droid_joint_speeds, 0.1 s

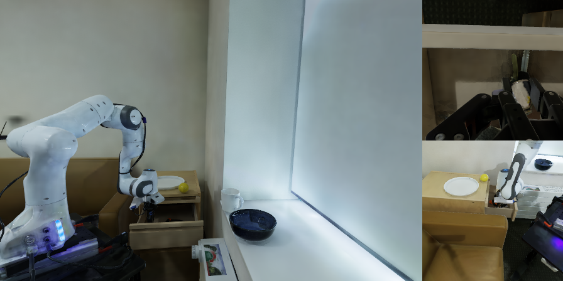R joints 14 61 0 -114 2 177 54, 506 125 46, 2 2 -100, 70 71 2, 28. Camera -205 -846 709, 79 60 -13, 60 -80 1

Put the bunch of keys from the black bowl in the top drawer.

[-0.02, -0.01, 0.02, -0.02, 0.03, 0.02, -0.04, 1.00]
